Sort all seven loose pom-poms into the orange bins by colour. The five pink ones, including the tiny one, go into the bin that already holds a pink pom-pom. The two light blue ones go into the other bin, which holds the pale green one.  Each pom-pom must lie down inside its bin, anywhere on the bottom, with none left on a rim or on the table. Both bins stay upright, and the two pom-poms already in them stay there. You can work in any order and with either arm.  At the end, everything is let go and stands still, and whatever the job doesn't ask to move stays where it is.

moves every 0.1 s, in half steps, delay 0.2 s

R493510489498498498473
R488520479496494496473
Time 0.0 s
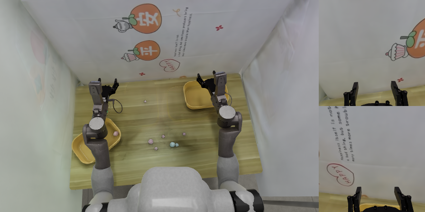C567 R556734388479526594598501521070e576759258 L438729379504523597600500496070e437759248

R473544451487484489482
R463564430480478482500
R455568421474472477500
R454570417472468475500
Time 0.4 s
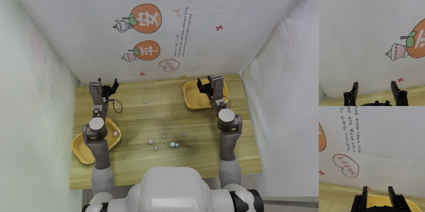C567 R552740382474533591596498528044e580759255 L438729379504523597600500496070e437759248

R457558422472466473500
R459556424470466473500
R461546430472466473500
R461542430474466473500
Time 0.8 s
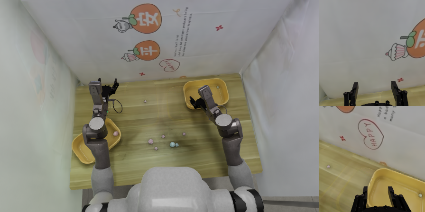C567 R543754365462556574586491551043e595755252 L438729379504523597600500496070e437759248

R463538430472466473500
R471542425471464467500e624334608
R470548411465462462500e589328619
R477552405466462461500e549336619
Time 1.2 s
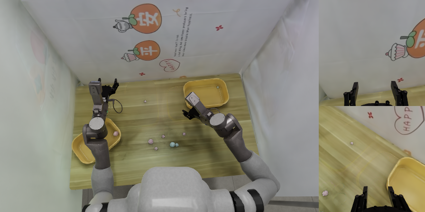C567 R532761351456573553570491571043e612740263 L438729379504523597600500496070e437759248

R475548409471464463500e507364611
R465544410475466465500e474392606
R458544418482472476500
R455542427489480485500
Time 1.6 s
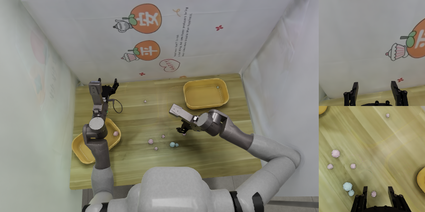C567 R524772331464591522548498588043e620716283 L438729379504523597600500496070e437759248

R466538440495492493500e469500529
R476526459
R492510483
R495504491
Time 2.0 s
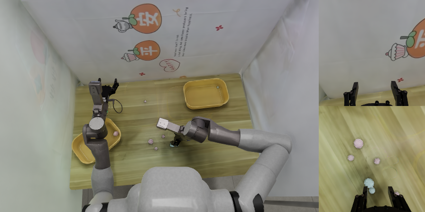C567 R517780317471595512539500592043e613711293 L438729379504523597600500496070e437759248

R498502496
R498502496
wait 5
R499508494
R497514488
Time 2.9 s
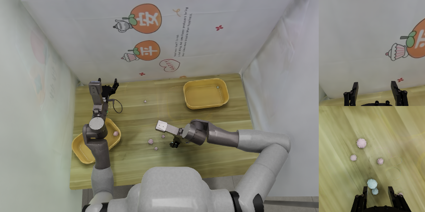C567 R516781316471595512538500592043e613711293 L438729379504523597600500496070e437759248

R497536486e495492508
R497556486e493492511
R505558494
R504550500
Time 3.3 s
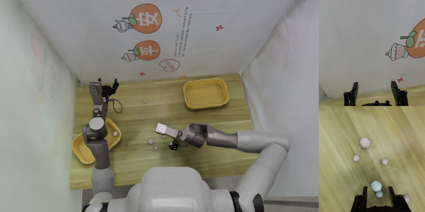C567 R515786313470595512538500592043e612711294 L438729379504523597600500496070e437759248

R504538500
R504526498e493488511
R502514500498500500460e493480513
R503506506500498498460
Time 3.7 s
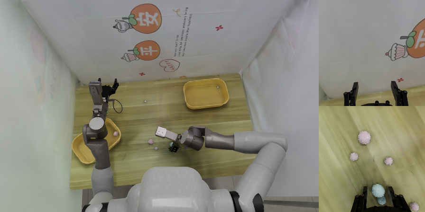C567 R515795312470595512538500592043e611712294 L438729379504523597600500496070e437759248

R501502508502500498471
R501500506502500500485
R502500504500500500485
R504500504500502500485
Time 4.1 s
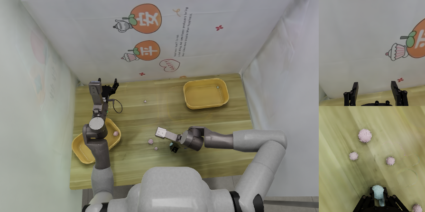C567 R515796312471595512537500593017e610710296 L438729379504523597600500496070e437759248

R503482506
R502462504
R497436506
R497422506e505452511
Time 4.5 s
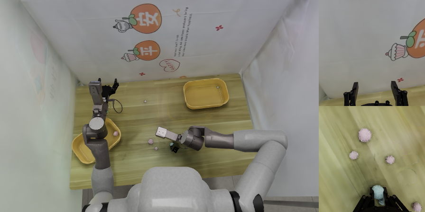C567 R516795312471595511538501592017e611709296 L438729379504523597600500496070e437759248

R497448508e501460510
R499480510
hold
hold
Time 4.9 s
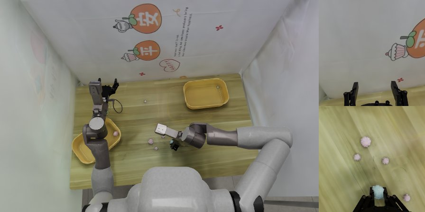C567 R515784313471595512538500592017e612703297 L438729379504523597600500496070e437759248

hold
R506494517
R513488531
R531478573
R542470601504500502490e519448492
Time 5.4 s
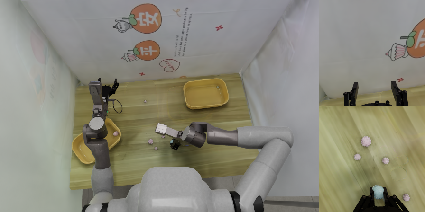C567 R516784314470595511537501593017e612701297 L438729379504523597600500496070e437759248

R552466626506504505490e519442492
R560470630506504503490
R560472632506504503490
R558476628504502502490
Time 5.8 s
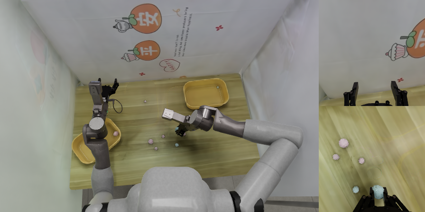C567 R522779329468594511536502593017e615694296 L438729379504523597600500496070e437759248

R558480626504502504490
R556484626504504504490
R558502626
R554518624504502502490
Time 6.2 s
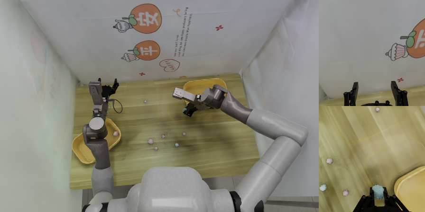C567 R534774357464592513537501593017e614688297 L438729379504523597600500496070e437759248

R546554601e455542532
R543588578500502500490e449562531
R518588538
R511572515
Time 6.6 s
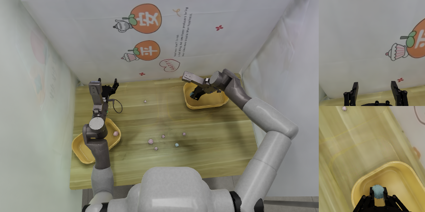C567 R544780380462591516537499593017e606691303 L438729379504523597600500496070e437759248

R502546502500500500527
R502532500500500500527
R502516500500500500521
R500508498498500500505
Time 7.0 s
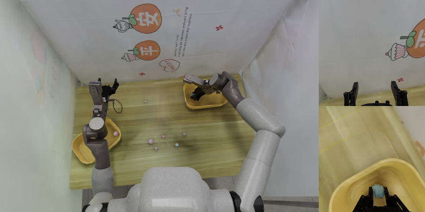C567 R546792384462591516538500593030e600698306 L438729379504523597600500496070e437759248

hold
hold
hold
hold
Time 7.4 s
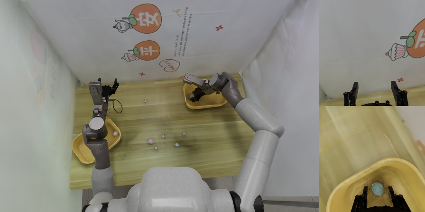C567 R546793384462591515538500593042e600699306 L438729379504523597600500496070e437759248

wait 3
R500482500500500500490
R500462498500498500490
R492424479502492502494
R486400458504488504500
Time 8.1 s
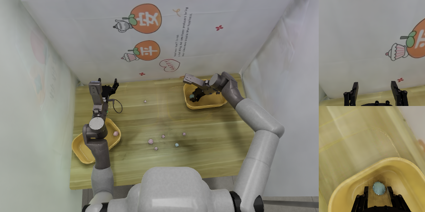C567 R546792383462591514537501593037e601698305 L438729379504523597600500496070e437759248

R471412425504482504500
R461438400503480506500
R455472379501478506500e559502449
R458492375501478506500e553514451
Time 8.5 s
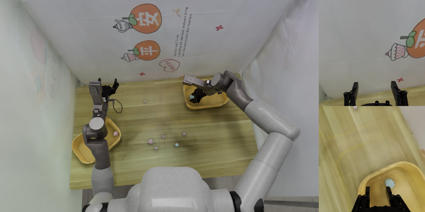C567 R541776372459590511528501596033e610691300 L438729379504523597600500496070e437759248

R452510371501476508500
R454518371501476506500
R456524369499480506500
R456528369497482506500
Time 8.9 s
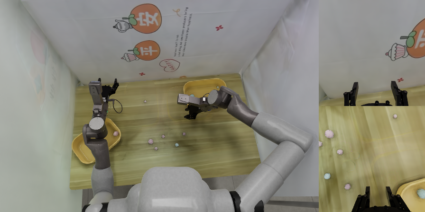C567 R532775347454588506512500599033e619692291 L438729379504523597600500496070e437759248

R460534374498484504500
R461538380500488502500e510536481
R472532411498494502500e508534485
R480522438
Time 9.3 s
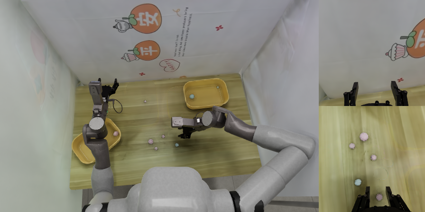C567 R524781323451587501500499600033e623695287 L438729379504523597600500496070e437759248

R492510475
R497502490
hold
hold
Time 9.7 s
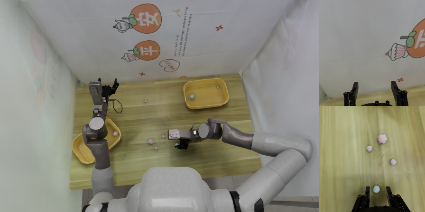C567 R520785313450587499498500600033e624699285 L438729379504523597600500496070e437759248

R502512498
R502524500
R502542498
R500552498
R500546496
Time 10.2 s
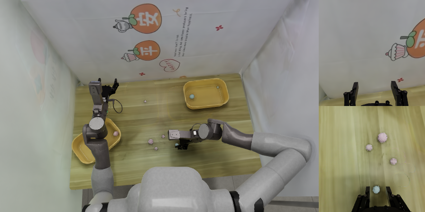C567 R520788313450586500499500600033e623700286 L438729379504523597600500496070e437759248

R502532496
R500516498500500498467
R500510498500500498467
R500504500500500500480
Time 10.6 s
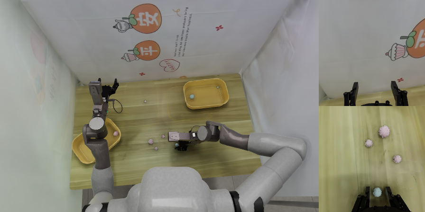C567 R520795313450587499499500600027e622703287 L438729379504523597600500496070e437759248

R500502500500500500492
R500502500500500500492
R502502500500500500492
R502484500
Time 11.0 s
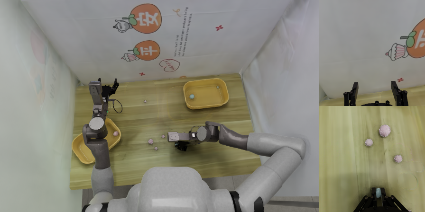C567 R520796313450587499499500600009e621703287 L438729379504523597600500496070e437759248

R500464500
R498438504
R497422506
R497446506
R497476506e507502493
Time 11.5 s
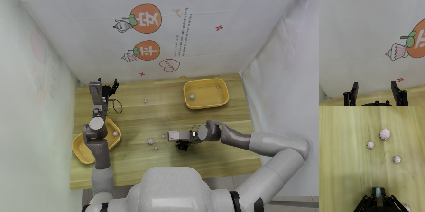C567 R521789312451587498499501600009e623701286 L438729379504523597600500496070e437759248

R500496502e503508494
hold
hold
hold
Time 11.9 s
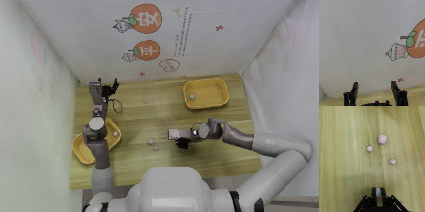C567 R520784313450587499499500600009e624700285 L438729379504523597600500496070e437759248

hold
R508494517
R515492534
R531486575502506498492
R544482601500510496492
R553476622502512496492
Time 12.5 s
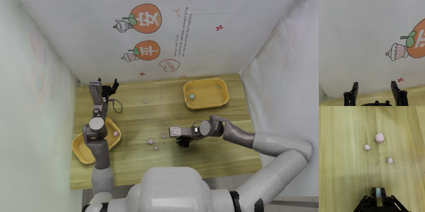C567 R523783316450587498499501600009e624699285 L438729379504523597600500496070e437759248

R552474626503512494492
R554472628503514494492
R552468626503516494492e480500524
R554472626503516494492e473502530
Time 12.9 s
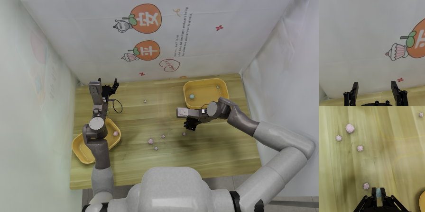C567 R533779339453588502507502600009e622696288 L438729379504523597600500496070e437759248

R549476621500514496492
R551502619500514496492
R551524621503514494492
R545564597499510494492
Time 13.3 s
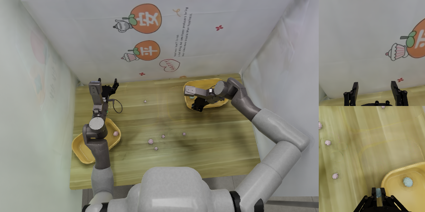C567 R544775363457590507517501599009e616696294 L438729379504523597600500496070e437759248

R537590576498508496492
R526586547496506496492
R516570526
R505544513498500500525e469532509
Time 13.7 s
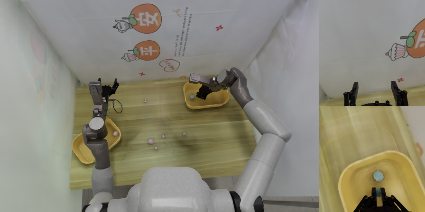C567 R552785382460591510523499597009e605700302 L438729379504523597600500496070e437759248

R504532504498500500525e482524504
R500514502500500502519
R496506500
hold
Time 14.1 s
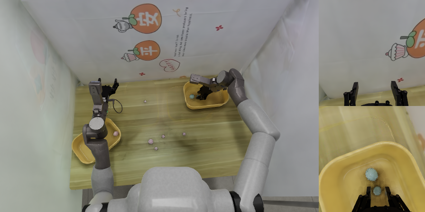C567 R554793385460591510523500597031e599705305 L438729379504523597600500496070e437759248

hold
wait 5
R500480500 L509514489496502502472
R500458500 L518528480494506503472
R502412504 L538558456483516510481
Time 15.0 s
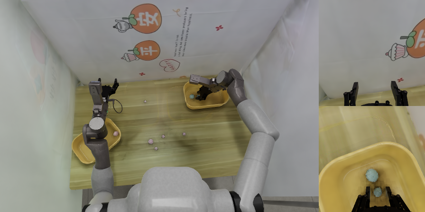C567 R554794385460591509523500597033e599705305 L438729379504523597600500496066e437759247

R504380504 L555580435472524515500
R501394508 L561586426464530519500
R501426506 L564584424462534520500
R502466502 L559572427462534522500
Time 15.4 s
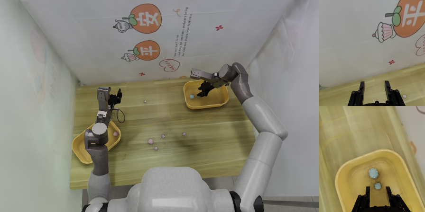C567 R554777385460591509523501597033e603699304 L446742369514538591598506482043e430759241

R504486502 L557568427460534522500
R504498500 L555558429462534522500
R504498500 L552570417455538530500e331332580
R504498500 L556580399446542535500e362318601
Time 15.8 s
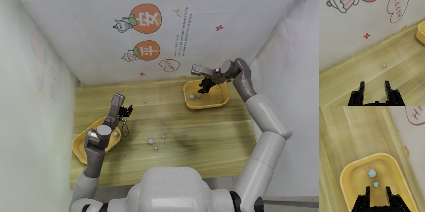C567 R553771385460591509523500597033e605695303 L458754357527559576592509461043e415753240

R504498500 L551582388444542539500e402316617
L548584382446540539500e448336622
L547580388450538537500e490366622
L552580401463530529500e523430597
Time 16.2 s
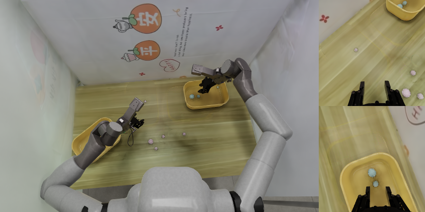C567 R554771385460591509523500597033e605695303 L474766339534582546576505435043e394727257

Re498486502 L554576421478524522500
Re498486502 L546560442489512509500
L532542463496504502500
L514522479e503488512
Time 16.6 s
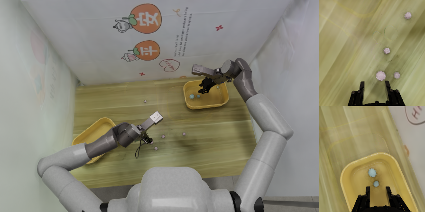C567 R554771385460591509524500597033e605694303 L484781321525595521562501421043e396714273

R496502500 L505508490e499480512
hold
hold
hold
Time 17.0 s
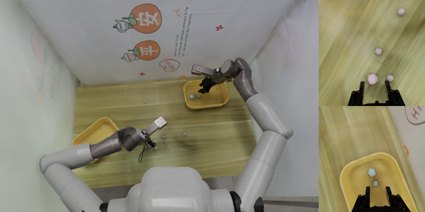C567 R554771385460591509523500597033e605694304 L487785317525595519561500421043e398714276

hold
hold
hold
hold
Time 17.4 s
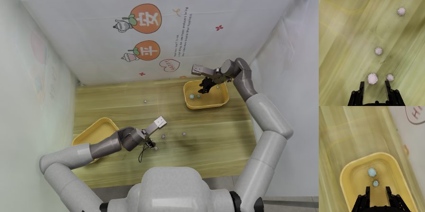C567 R554771385460591509523500597033e605693304 L487785317525595519561500421043e398714276

L500510504
L497520508
L498538504
L500550500e505488513
L500544496e504478518
L494530501
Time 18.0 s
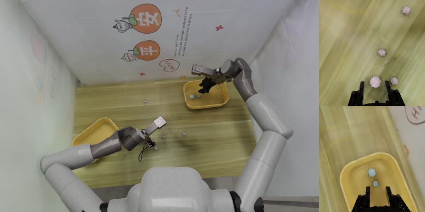C567 R554771385460591509523500597033e605693304 L487790319526595520561500421043e398715276

L498516502500500502460
L500510498500500500460
L500504498500500500470e501484510
L498502498500500500485e501484510
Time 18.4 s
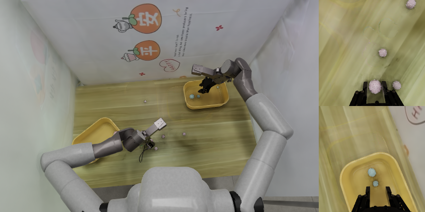C567 R554771385460591509523500597033e605693304 L487795319525595519561500421023e399713278

L500500502500502502485
L502500500500500500485
L502482500
L498464500
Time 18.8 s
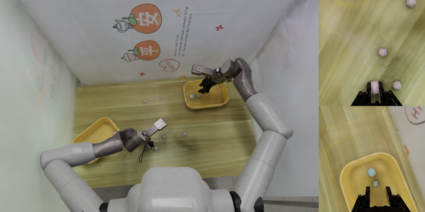C567 R554771385460591509523500597033e605693304 L487796318525595519561500421015e399711279

L500440504
L499424506e493446511
L501448508e497454512
L497480510
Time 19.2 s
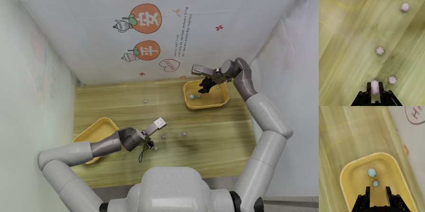C567 R554771385460591509523500597033e605693304 L487788317525595518561498421015e398708279

hold
hold
hold
hold
